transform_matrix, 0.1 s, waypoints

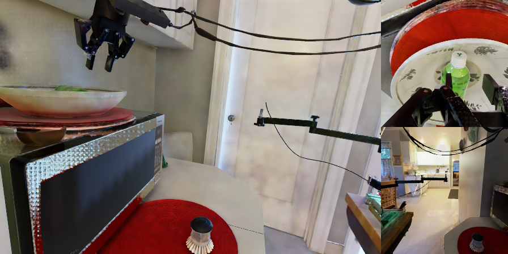R 829 81 455, 40 -10 -91, 30 95 2, 45. Camera 440 497 428, 31 -93 -21, -94 -33 7
matrix: -0.866 0.297 0.402 0.829 0.280 0.955 -0.104 0.081 -0.414 0.023 -0.910 0.455; gripper: 0.045

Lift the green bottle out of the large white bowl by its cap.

matrix: -0.858 0.307 0.412 0.854 0.283 0.951 -0.121 0.075 -0.430 0.012 -0.903 0.453
